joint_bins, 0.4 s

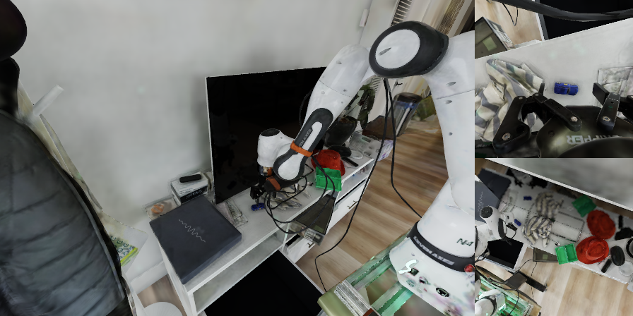R joints 10 33 10 -127 -25 158 46, 483 195 594, -1 -5 -100, 7 100 -5, 86. Camera -28 632 1222, 75 -41 -52, -47 -88 2

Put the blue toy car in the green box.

129 135 126 139 129 124 132 255
